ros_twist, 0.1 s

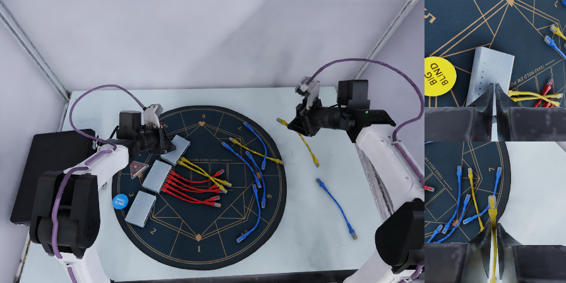R 479 -210 176, 49 62 -61, 76 -65 -6, 6. L 467 170 45, 52 -56 -64, -26 -82 51, 0. Camera 63 48 837, 47 -2 -88, 0 -100 2

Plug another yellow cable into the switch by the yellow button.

right_twist: {linear: {x: -0.036, y: 0.106, z: 0.002}, angular: {x: -0.01, y: -0.02, z: 0.10}}
right_gripper: {position: 0.000}
left_twist: {linear: {x: 0.000, y: 0.000, z: 0.000}, angular: {x: 0.00, y: 0.00, z: 0.00}}
left_gripper: {position: 0.000}
